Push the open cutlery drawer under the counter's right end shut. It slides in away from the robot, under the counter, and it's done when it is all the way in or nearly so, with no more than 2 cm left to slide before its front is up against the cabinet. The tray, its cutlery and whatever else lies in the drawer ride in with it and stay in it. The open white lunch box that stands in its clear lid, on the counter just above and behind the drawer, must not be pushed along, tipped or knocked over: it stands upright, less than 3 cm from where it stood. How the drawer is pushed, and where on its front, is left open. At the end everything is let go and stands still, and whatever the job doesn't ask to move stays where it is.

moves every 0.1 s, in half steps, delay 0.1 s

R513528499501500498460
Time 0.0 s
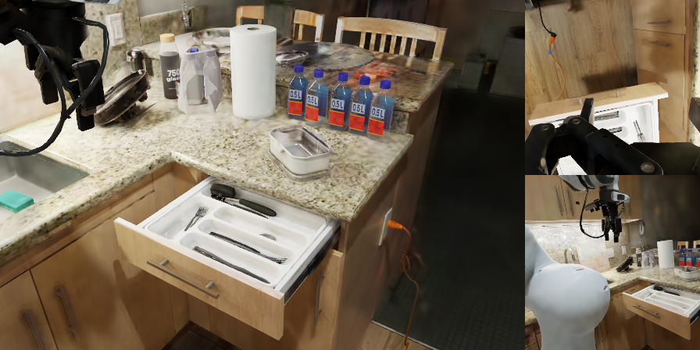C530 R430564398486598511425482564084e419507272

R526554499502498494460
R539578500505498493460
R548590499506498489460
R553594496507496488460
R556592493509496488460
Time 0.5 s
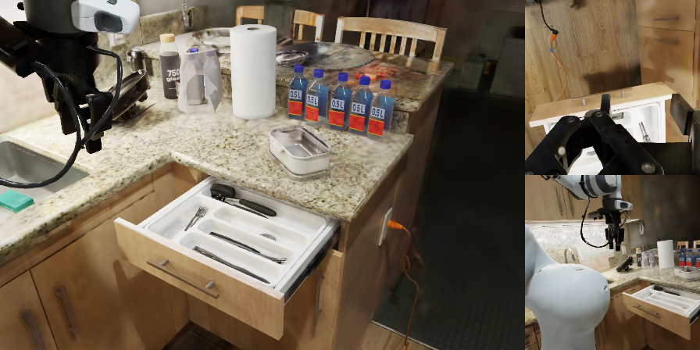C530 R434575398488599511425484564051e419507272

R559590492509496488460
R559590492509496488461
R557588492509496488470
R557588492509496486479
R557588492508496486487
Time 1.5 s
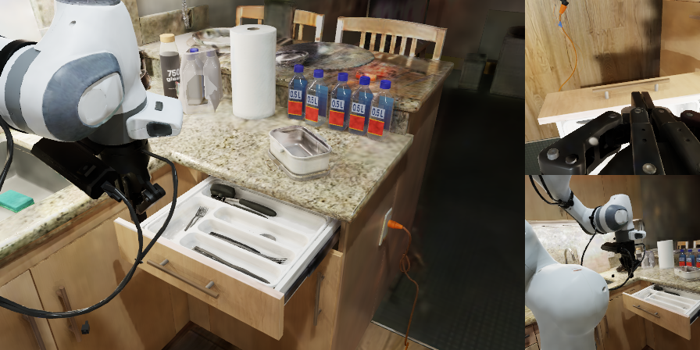C530 R450608397498598518422487561000e420506276

R555590497505496487500
R555590497505496487500
R555592497504494489500
R554592499504494489500
R554592499504494489500
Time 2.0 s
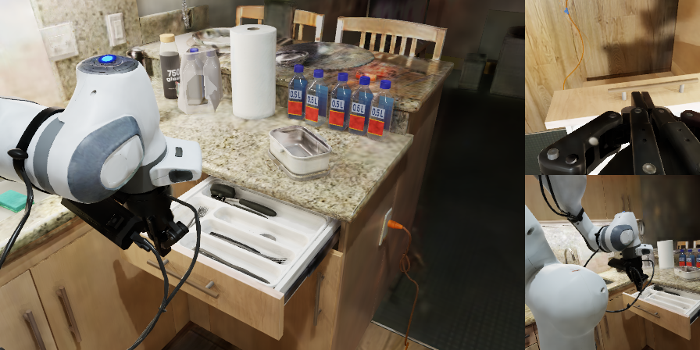C530 R459625396504598522421490560000e424503286

R554592499504496489500
R554594499504496489500
R553594501504494489500
R551594500506494489500
R551596502506494489500
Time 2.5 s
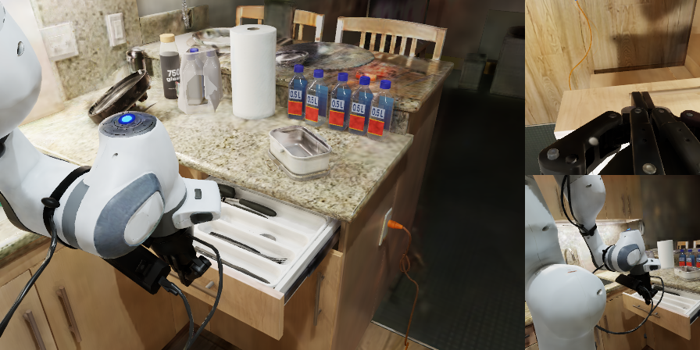C530 R469643396510596525419493559000e433502304

R549596501507492494500
R531570503504498495500
R529570507504500495500
R532572512504498491500
R541580516504496489500e557554620
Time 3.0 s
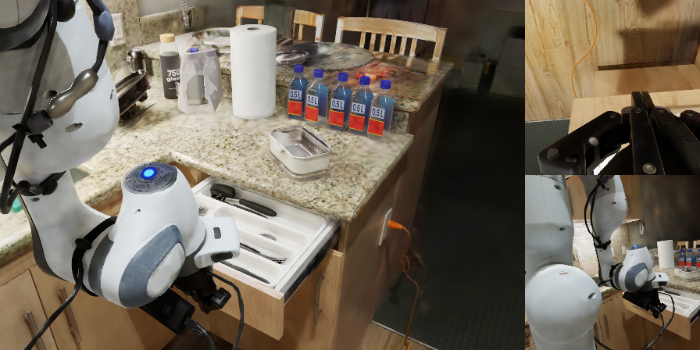C530 R475656394512595528418494557000e444505321

R546586513502496488500
R554588510502496490500
R556582517504496491500
R554576522505496491500
R556572528505496491500
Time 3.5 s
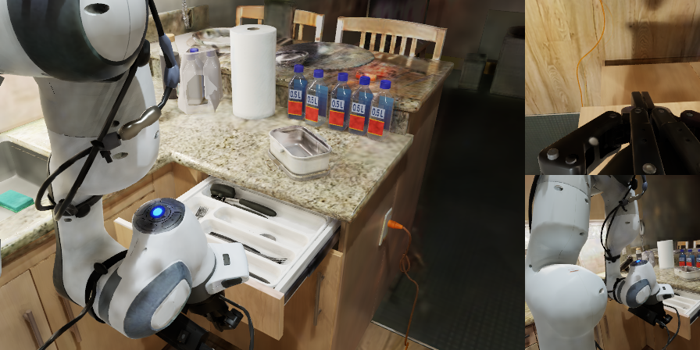C530 R481669395517594529418497557000e453514338

R557568530505494491500
R560560540505494491500
R561552547505494491500
R554536548505496491500
R548522548505496493500
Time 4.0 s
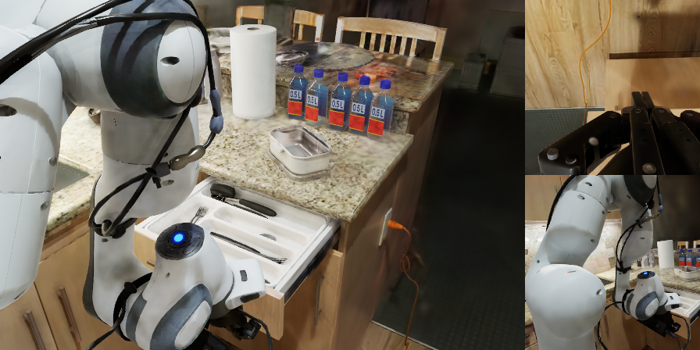C530 R489680400520593532417499556000e462525350

R539512545505496493500
R535504543505496493500
R534502541505496493500
R533500538507496494500
R533502538507496494500
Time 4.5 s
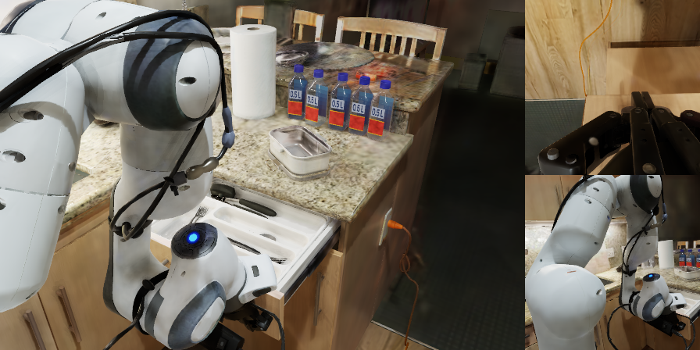C530 R495682407522591534417499556000e464530353

R533500543507496494500
R541498554507496492500
R549496563510496491500
R559494580512496490500
R566496591513496488500
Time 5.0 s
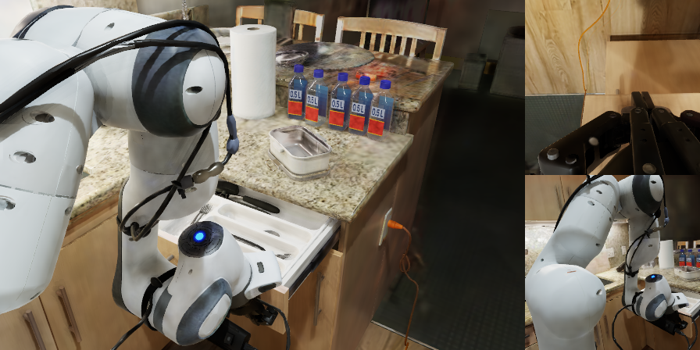C530 R498683412524590536417499556000e465532355

R573496601516496487500
R577496608516496487500
R575496601516496487500
R574494603516496487500
R574494603516496487500
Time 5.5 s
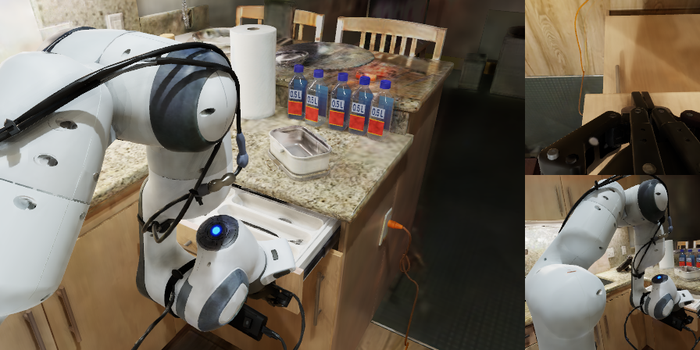C530 R507683426527586542417499556000e468538359

R571494595513498488500
R572494598516498487500
R573494601516496487500
R571494595513496488500
R572494598514496486500
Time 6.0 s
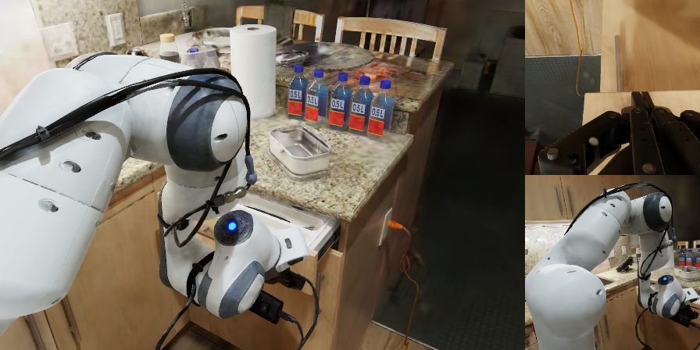C530 R516683440531582548417499556000e470546363

R575494601514496486500
R571494595513496488500
R572494598513496488500
R573494596511496487500e506568524
R570494593511498487500e505568521
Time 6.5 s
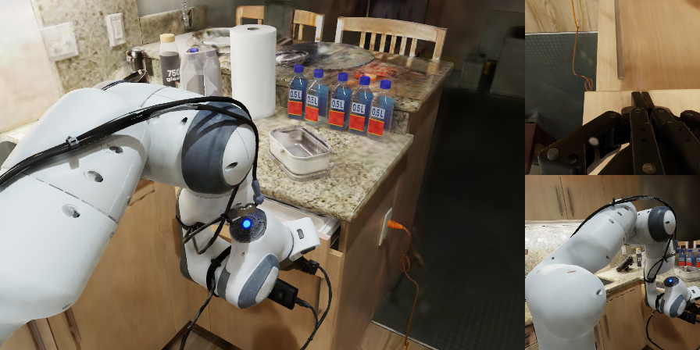C530 R525684454535576554417499555000e472555366

R560494578511498489500
R558492578512500492500
R554492572510500491500
R552492567509500493500
R546492560507500492500
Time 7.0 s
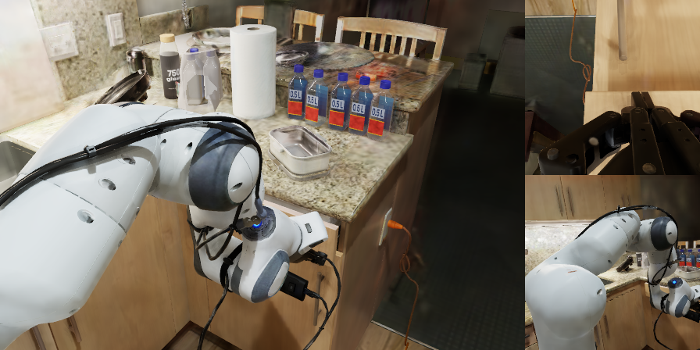C530 R531684463537573558416499555000e473562368

R540492552507500494500
R535492543505500493500
R530494535
R524500528501500496500
R519502524
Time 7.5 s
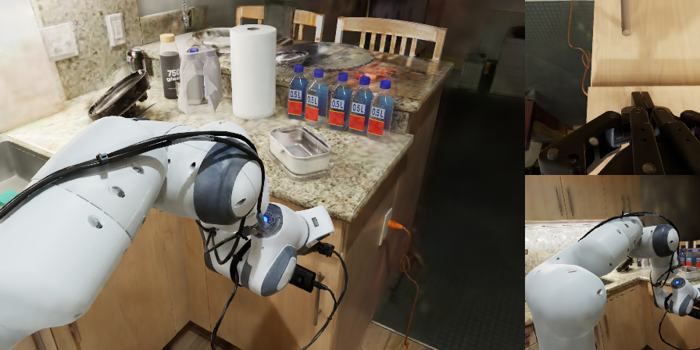C530 R536683470540569561416500555000e474568369

R516504521
R511504515
R509504510
R508504507
R507504505
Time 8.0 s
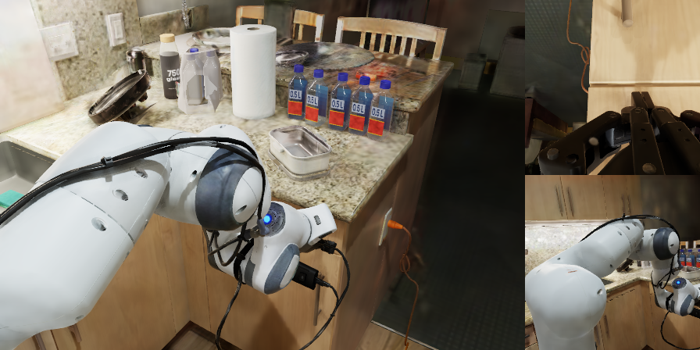C530 R538683473540568561416500555000e474570369

R505504504
R505502504
hold
hold
hold
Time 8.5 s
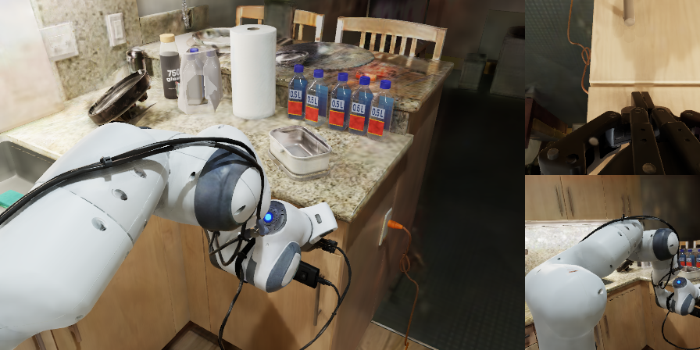C530 R538683473540569561416501555000e473570370

hold
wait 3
R482480469
R463460441497500501500
R443428412493500506540
R429398394488500508540
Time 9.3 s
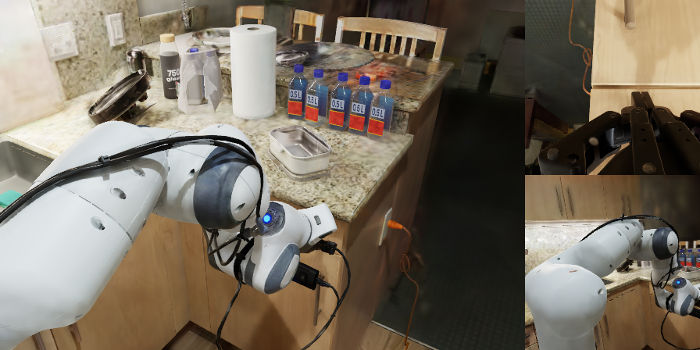C530 R537683471540569560416501555001e473568369

R438406410490498509540
R433394411485498511540
R430392407482498514540
R442418422482498513540
R453440439488498510540
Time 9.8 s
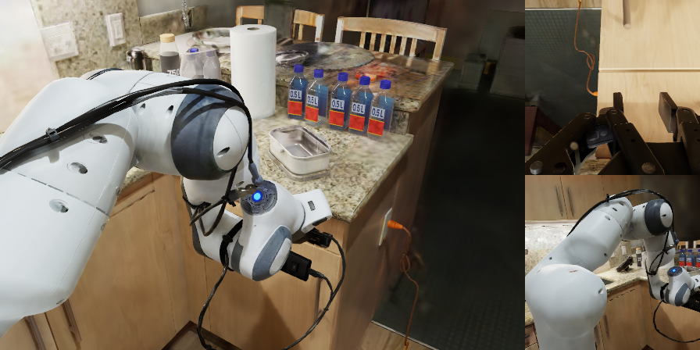C530 R531668460538574556417501555039e470549364

R464466454491498507540
R471484463494498504533
R476492472495498502525
R480492480497498503517
R484488485497498501509
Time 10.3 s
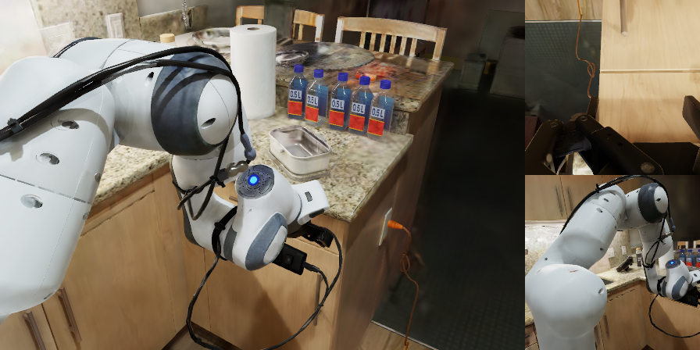C530 R527664455535577553417500555079e467540360

R488488491
R493490495
R496496499
hold
R501502503
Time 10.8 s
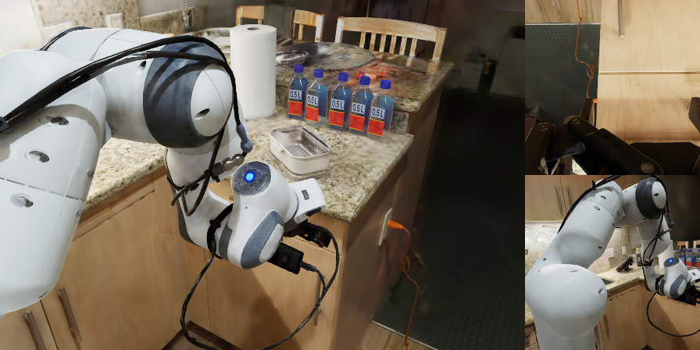C530 R525662453534578553416500555084e466537358

R503504503
R503504503
R503504503
R503504503
R503502503
R503502503
R503502503
R503502503
R503502503
R503502503
R503502503
R503502503
R503502503
R503502503
R503502503
R503502503
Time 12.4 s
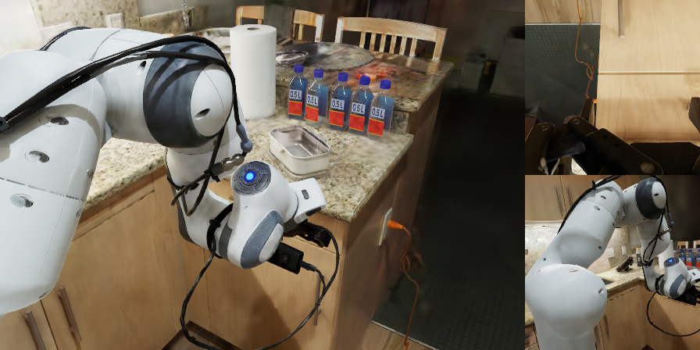C530 R525662454534578552416500555084e466537358

hold
hold
hold
hold
hold
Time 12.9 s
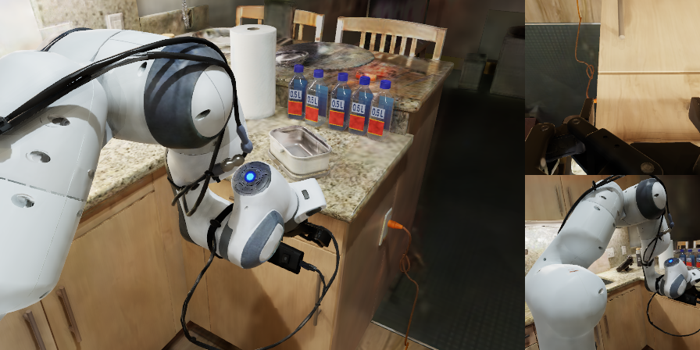C530 R526662454534578553416500555084e467537359

done
